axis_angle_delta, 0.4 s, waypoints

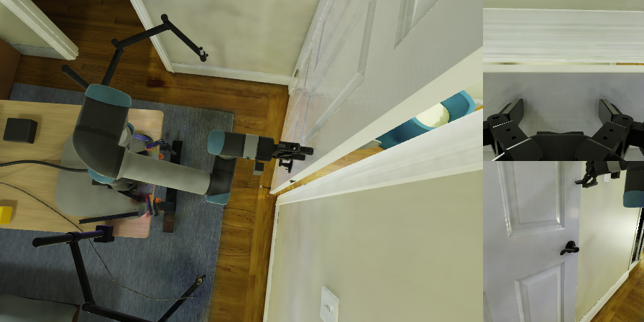R 755 41 482, 100 -8 -3, -3 0 -100, 85. Camera 564 -143 1323, -1 18 -98, 100 5 0

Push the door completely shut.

position: 2.8 -0.6 -0.1; rotation: -0.21 -0.94 0.27 1.3; gripper: 8.5
